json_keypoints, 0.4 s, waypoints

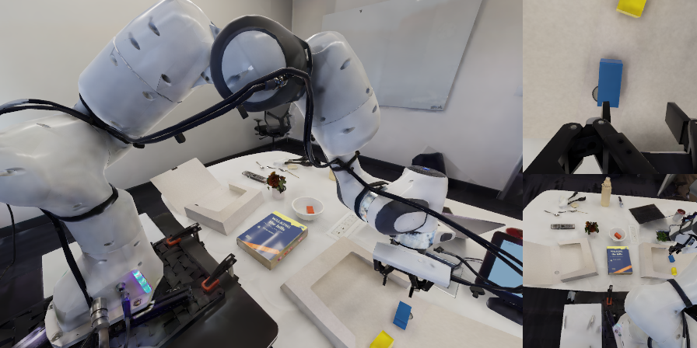R 505 -453 106, -2 -9 -100, -10 99 -9, 56. Camera -16 -464 644, 63 64 -44, 70 -71 -2
{"arm": {"points": [508.0, -442.2, 225.1, 508.8, -490.9, 109.0, 501.5, -415.1, 102.3]}}

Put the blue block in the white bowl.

{"arm": {"points": [507.5, -471.7, 161.5, 507.0, -519.3, 44.9, 503.8, -443.3, 38.9]}}
